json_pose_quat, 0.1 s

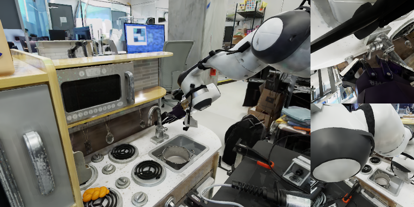R 803 -202 59, 65 45 -61, -17 87 46, 44. Camera 206 381 489, 68 -64 -35, -68 -73 0
{"arm": {"position": [0.803, -0.202, 0.059], "rotation": [0.362, 0.007, 0.898, 0.251], "gripper": 0.044}}

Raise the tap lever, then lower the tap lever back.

{"arm": {"position": [0.806, -0.203, 0.051], "rotation": [0.349, 0.009, 0.905, 0.244]}}
